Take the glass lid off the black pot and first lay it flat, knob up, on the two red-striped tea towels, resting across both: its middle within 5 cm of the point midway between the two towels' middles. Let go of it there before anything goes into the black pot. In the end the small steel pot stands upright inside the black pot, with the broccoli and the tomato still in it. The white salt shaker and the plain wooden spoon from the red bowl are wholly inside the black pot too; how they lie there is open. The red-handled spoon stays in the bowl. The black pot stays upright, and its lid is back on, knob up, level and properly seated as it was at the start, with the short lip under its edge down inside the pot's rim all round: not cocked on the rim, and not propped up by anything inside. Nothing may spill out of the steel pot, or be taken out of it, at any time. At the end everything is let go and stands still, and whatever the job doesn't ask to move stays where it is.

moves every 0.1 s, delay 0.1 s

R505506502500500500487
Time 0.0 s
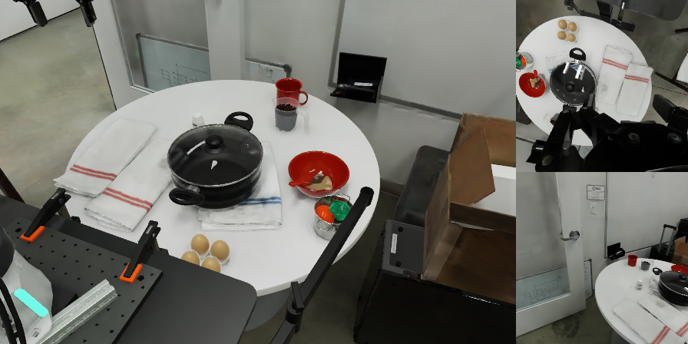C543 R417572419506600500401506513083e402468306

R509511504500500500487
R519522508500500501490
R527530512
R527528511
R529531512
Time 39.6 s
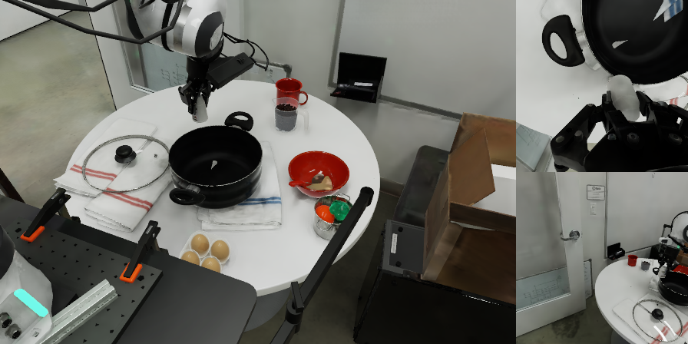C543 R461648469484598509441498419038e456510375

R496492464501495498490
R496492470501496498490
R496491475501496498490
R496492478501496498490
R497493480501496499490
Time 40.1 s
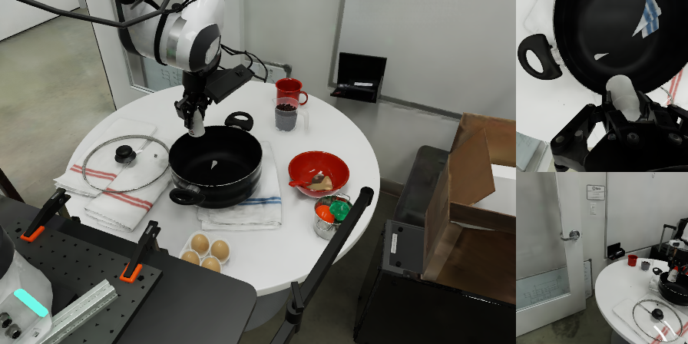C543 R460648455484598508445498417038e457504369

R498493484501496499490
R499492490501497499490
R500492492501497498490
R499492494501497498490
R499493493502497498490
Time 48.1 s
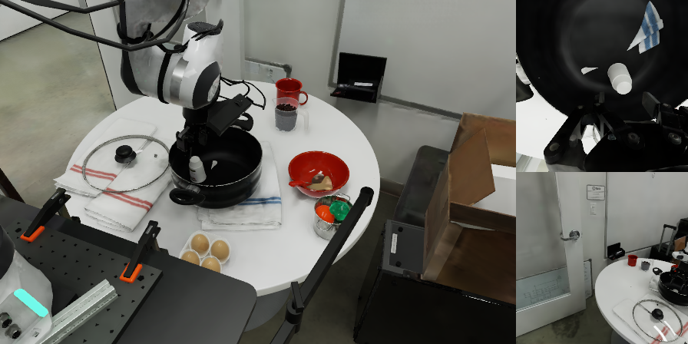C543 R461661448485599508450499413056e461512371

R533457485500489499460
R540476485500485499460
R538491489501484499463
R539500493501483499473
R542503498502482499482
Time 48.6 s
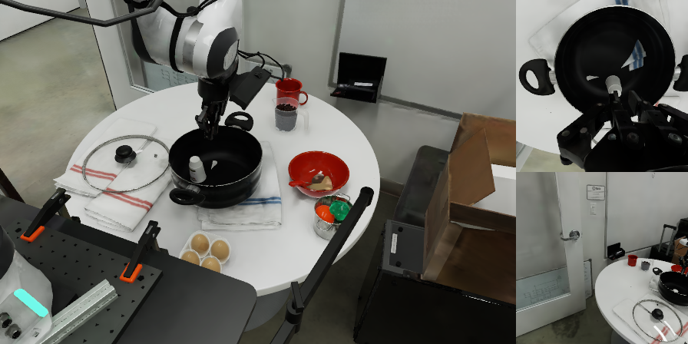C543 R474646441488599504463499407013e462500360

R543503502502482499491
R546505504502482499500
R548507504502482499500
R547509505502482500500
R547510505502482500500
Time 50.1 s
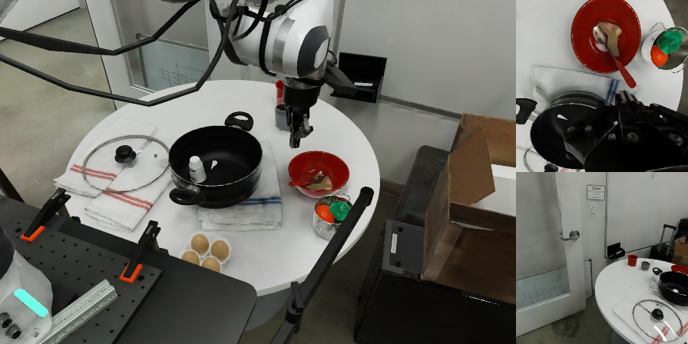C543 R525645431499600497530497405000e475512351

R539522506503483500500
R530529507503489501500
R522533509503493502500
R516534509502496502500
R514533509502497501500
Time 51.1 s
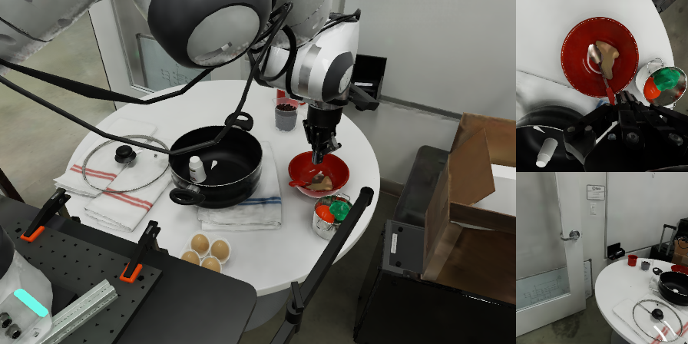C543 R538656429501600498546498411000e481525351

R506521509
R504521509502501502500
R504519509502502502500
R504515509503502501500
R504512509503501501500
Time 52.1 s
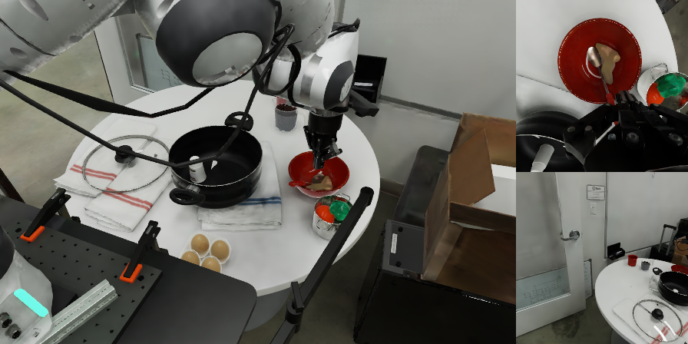C543 R539661430501600498547498412000e482530351

R502505504
R501501502
hold
R500497500
R500498500
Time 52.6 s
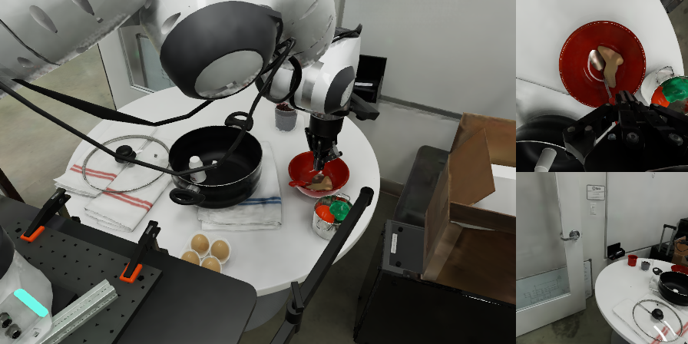C543 R539663432500600500546500411000e483533352

R499498499
R499498499
R499498498
R499499498
R499499498
R499499498
R499505499
R499512499
R499524501499498500500
R500535502
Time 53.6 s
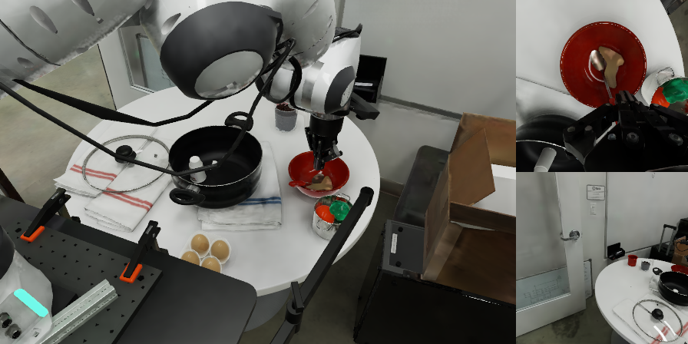C543 R539664432500600500547500412000e483534352

R502538503
R504538505
R506535505
R507532505
R508528505e499532506
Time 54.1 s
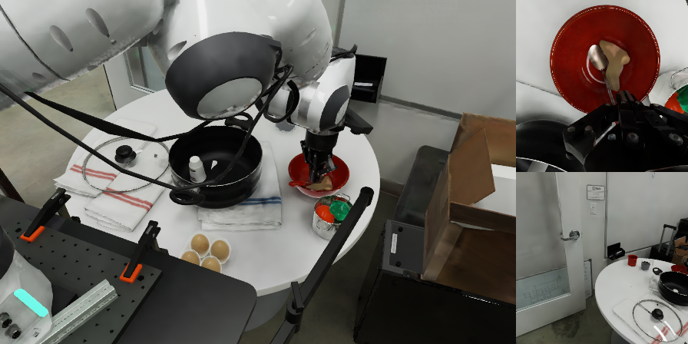C543 R537674431499600500549500413000e484541353

R508525505e499530505
R506520506
R504515508
R503511511
R502508512
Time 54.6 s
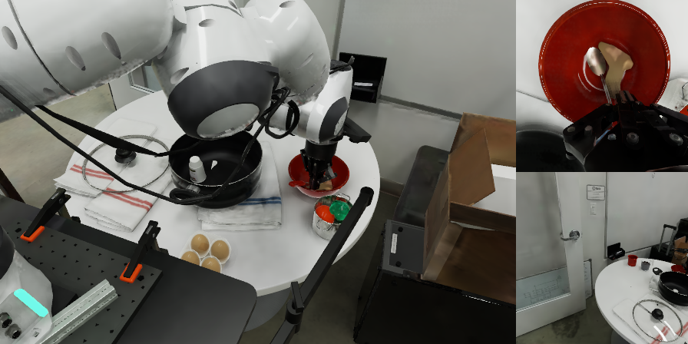C543 R539680431500600500550500413000e483547354

R501507513
R501507510499501500540
R501507507499501500540
R501506504499501500540
R501506503499501500531
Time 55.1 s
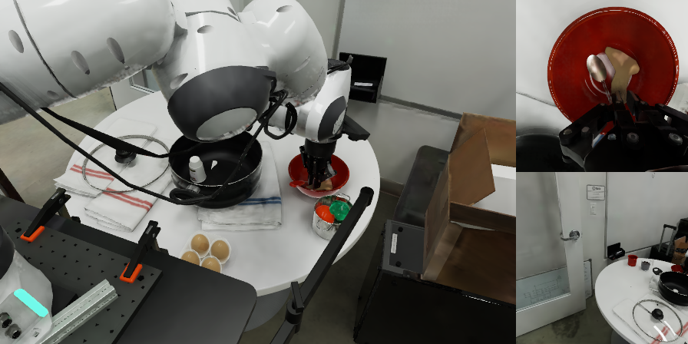C543 R539681434501600501550500413016e483549355

R501506502498501500523
R501506502499501500514
R500505502499501500505
R500504502
R500502502
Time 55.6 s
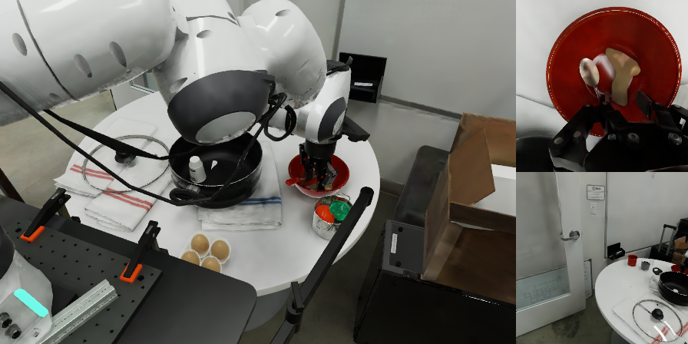C543 R539682435501600500550500413043e483550356

hold
hold
hold
hold
hold
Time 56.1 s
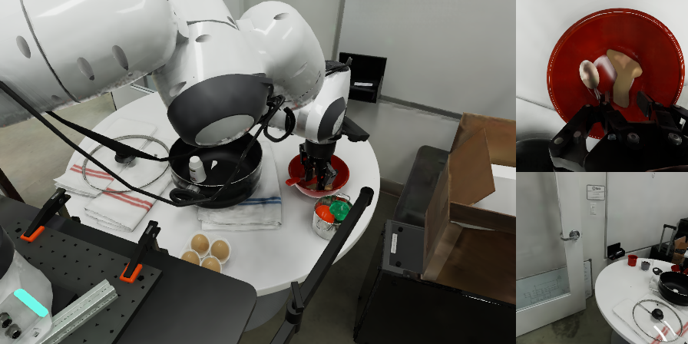C543 R539682435501600500549499413043e482552356

R500499499500503501500
R500499499500505501500
R501500500500510500500
R501501501500514500500
R502501502500517501500
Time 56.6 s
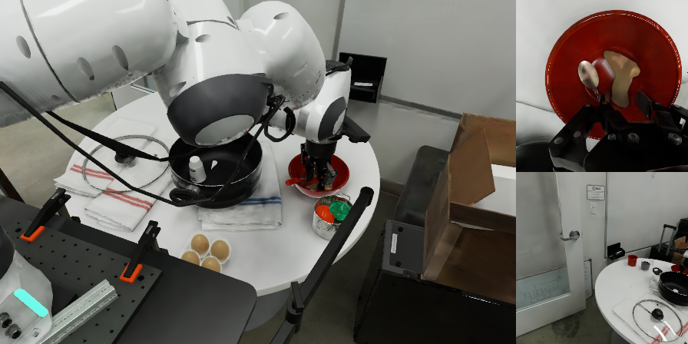C543 R539682435501600499544499410043e482552356

R503502502500518501500
R503502502500515501500
R502503502500513500500
R502503501500508500500
R501502500500505500500
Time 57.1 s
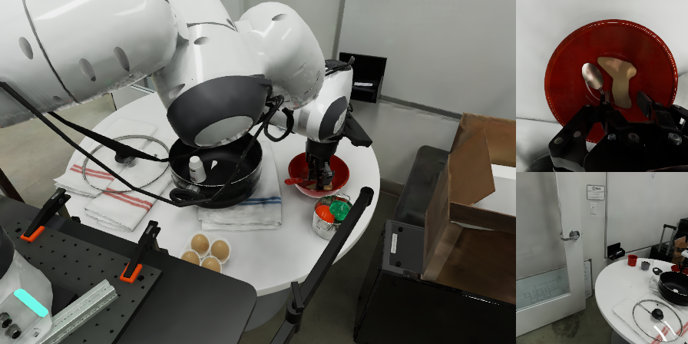C543 R540682436500600499526499404043e482553357

R501502500
R501502499
R501502499
R501502499
hold
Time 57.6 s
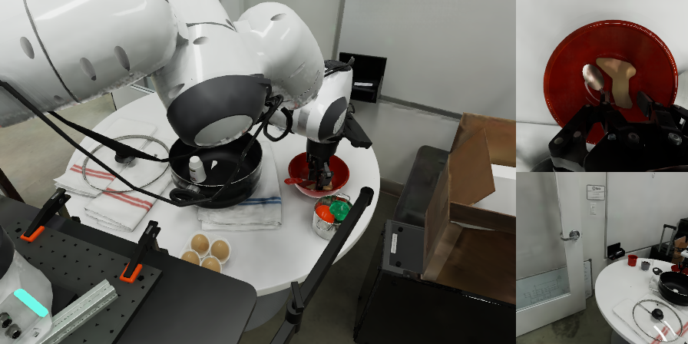C543 R540683436500600499523499403043e482553357

hold
hold
hold
hold
hold
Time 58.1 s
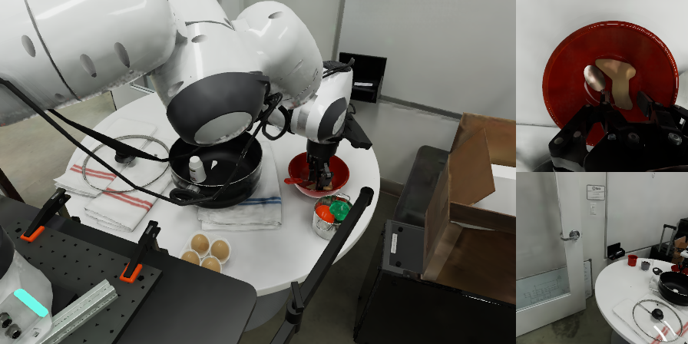C543 R540683436500600499522499403043e481553358

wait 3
R499502500
R500505500
R500505500
R500508500
R500510501
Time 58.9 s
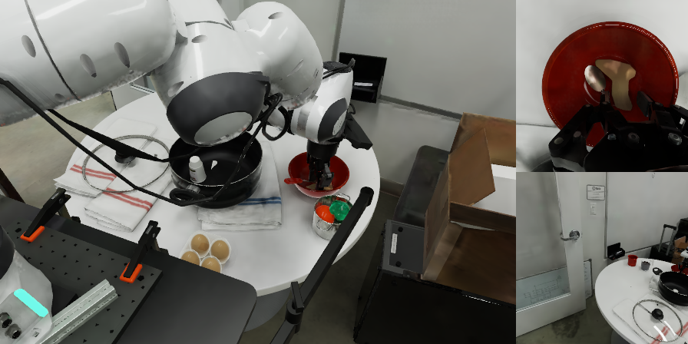C543 R540683436500600499523499403043e481553358

R500510501
R501509501
R501508501
R501506502
R501506502
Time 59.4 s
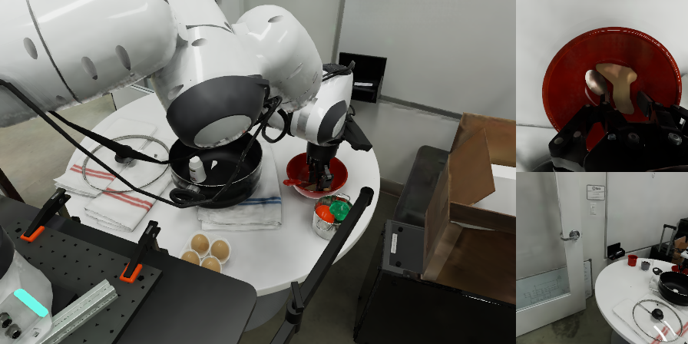C543 R540684436500600499523499403043e481554358

R500505502
R500505501
R500504500
R500502499
hold
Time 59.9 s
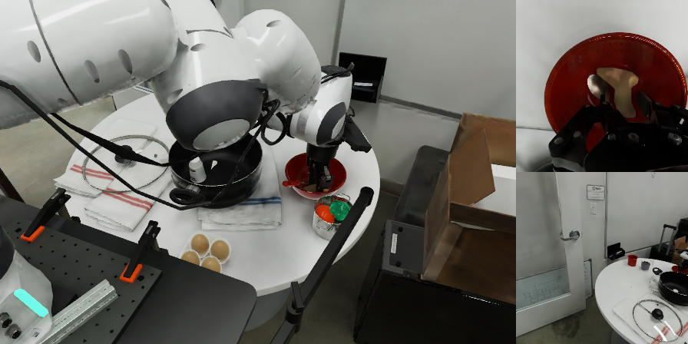C543 R540686436500600500523499403043e481556359

hold
hold
hold
R500499499500500500460
R500499499500500500460
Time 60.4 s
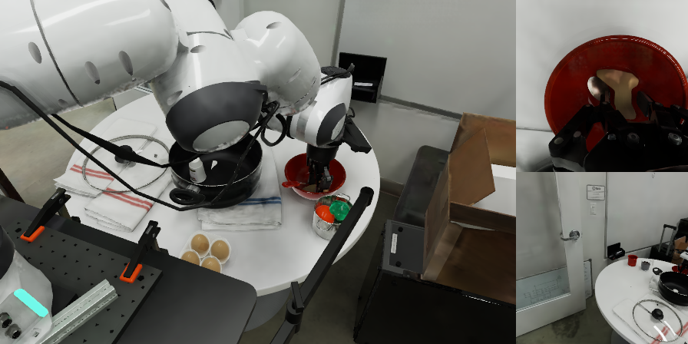C543 R540686436500600500523499403041e481556359

R500499499500500500460
R500499499500500500467
R500499499500500500467
R500499499500500500467
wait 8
R500491499
R501484498
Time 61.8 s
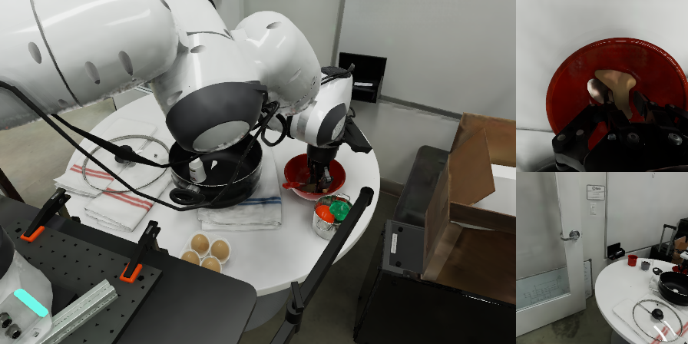C543 R541686436500600500523499403033e481556359

R501472497
R501463496
R498449497
R494439498
R490428498
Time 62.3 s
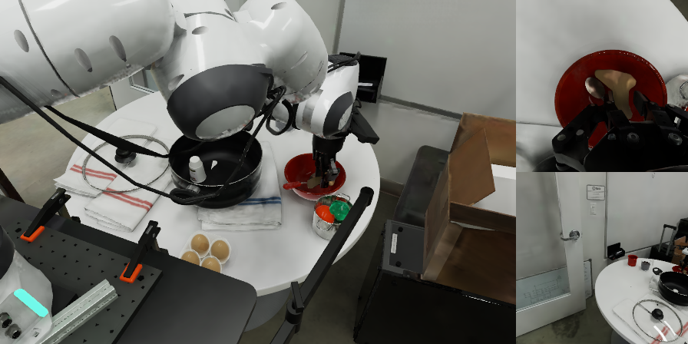C543 R544677436502600500523500403033e482548357

R487422497
R474427495498505502490
R462435494498509502490
R449456493498514502490
R441473492498518502490
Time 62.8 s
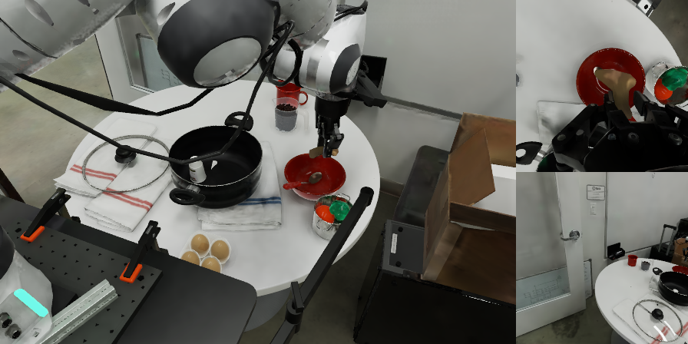C543 R541652437502600500520500402033e482529352

R446485493499517502490
R446492494500518501490
R448494495501519500490
R450494496501519500490
R450493495500519499490
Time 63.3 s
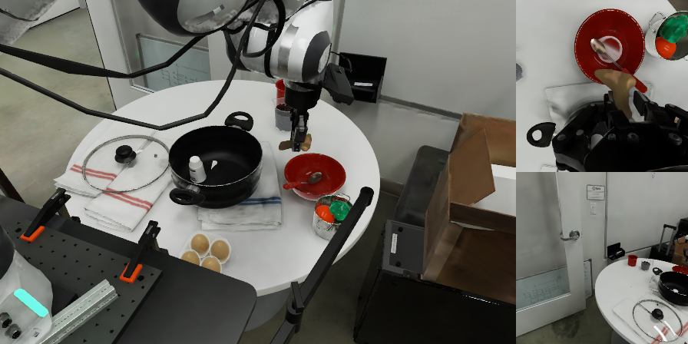C543 R522649435499600499499499400033e478517351

R450492496500520498490
R452492497500519498490
R451491497500519498490
R451491497500519498490
R453491497500519498490
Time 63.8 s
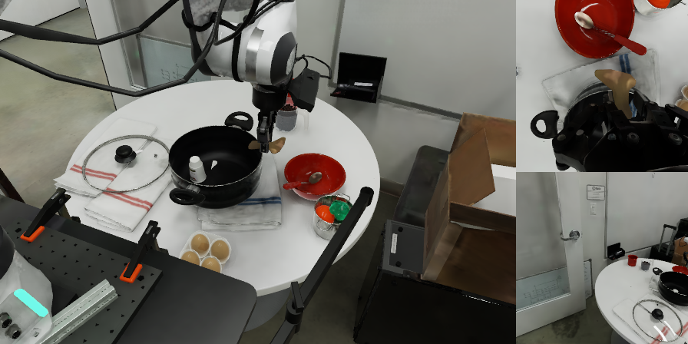C543 R504649435498600499476499403033e473509353

R452491497500519498490
R451491498500520498490
R453492498500519498490
R453497498501520498490
R454501499501521498490
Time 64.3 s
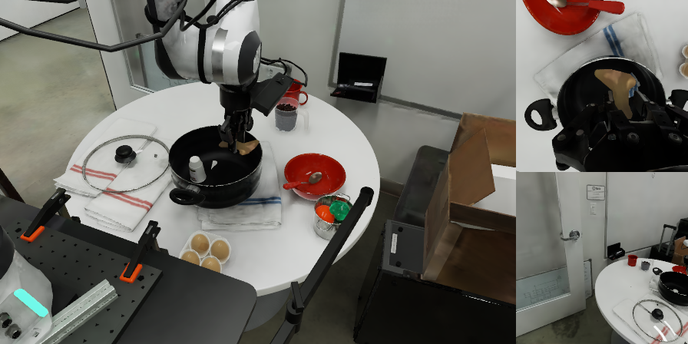C543 R487649434498600498455498411033e466503357

R463502499501517498490
R474514500501511498490
R485526501501507498490
R491537501501504499490
R494546504
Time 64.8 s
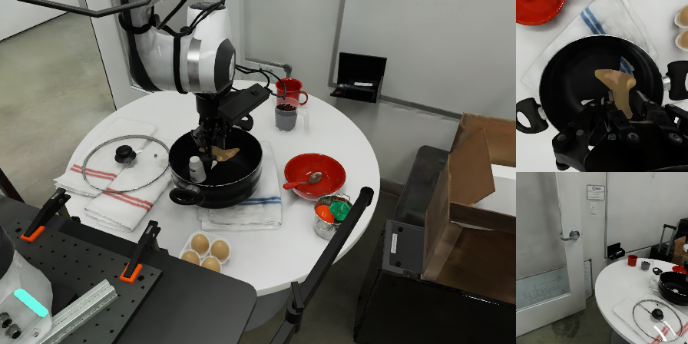C543 R476654432499600498441498419033e461502363

R495553507e505539529
R498554510e505543530
R500543513
R500538514
R500533515
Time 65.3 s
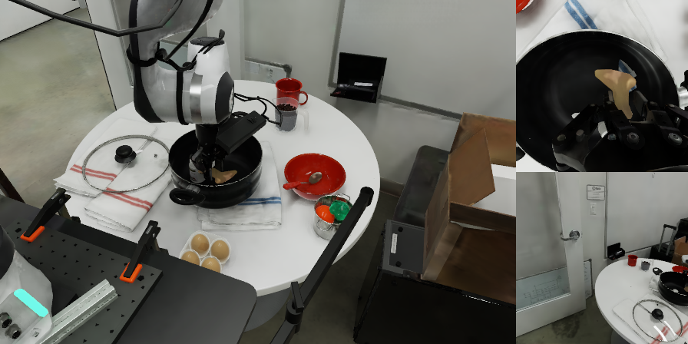C543 R474669430498600497440497420033e462511370

R501530514
R500528513
R500525512
R500520512
R500517512
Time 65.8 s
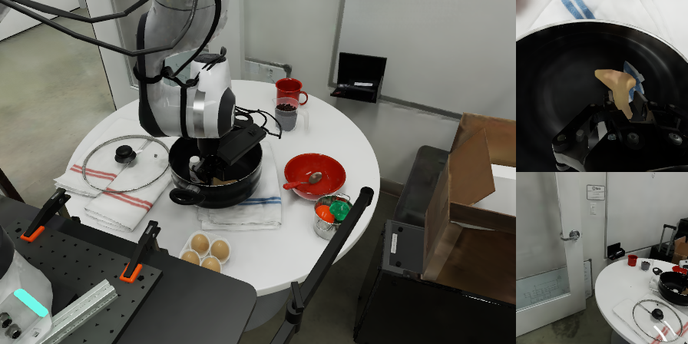C543 R474678430498600497440497420033e463519374

R500515511
R499515511
R499515511
R498516511
R498514511
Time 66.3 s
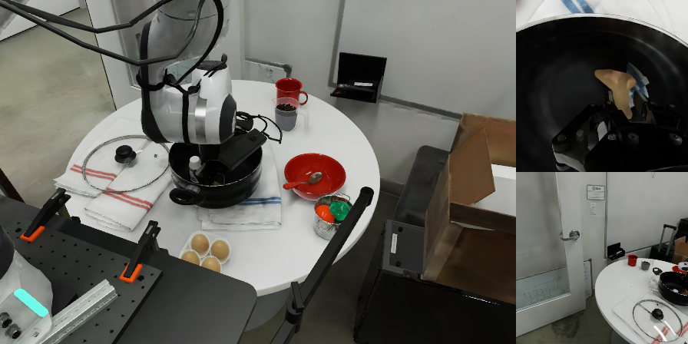C543 R474682431498600497440497420033e463522375

R498511510
R499508510
R499506510
R499506510
R499506510
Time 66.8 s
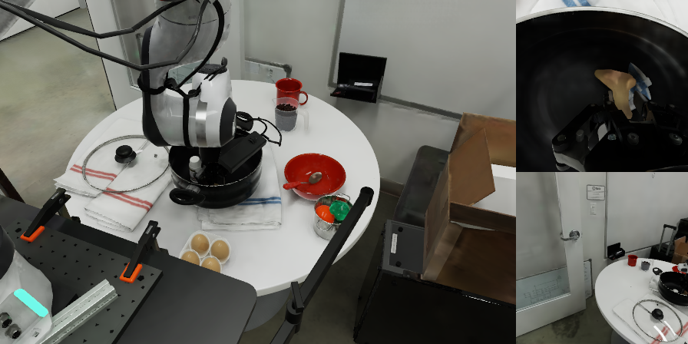C543 R474683431498600498440497420033e463524376

R498506508
R499505505
R500503503
hold
hold
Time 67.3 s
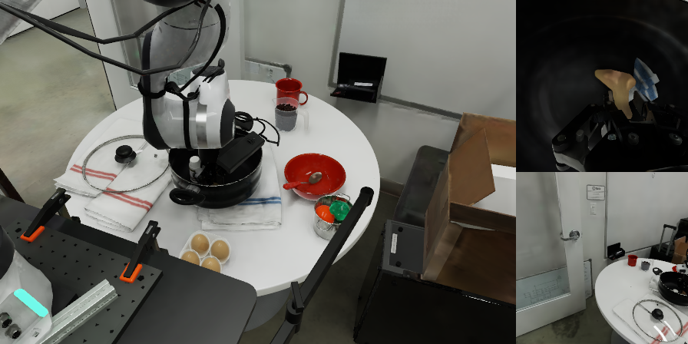C543 R474685433499600499440499420033e463526377

R500498499
R500498499
R499498499
R499498499
R499498499
R499498499
R499498499
R499498499
R499498499500500500514
R499498499500500500513
R499498499500500500513
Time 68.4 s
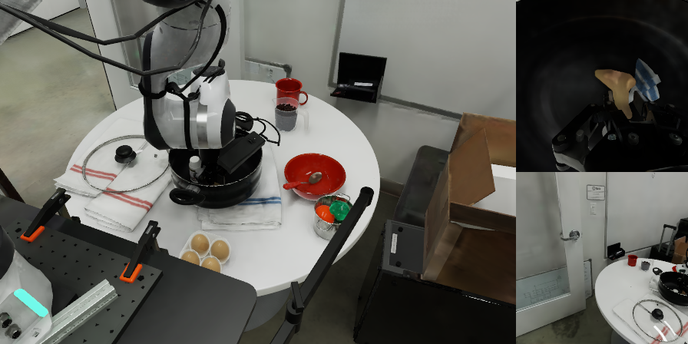C543 R474685434499600499440499420035e463526377

R499498498500500500508
R499498498
R499498498
R500498498
R500498499
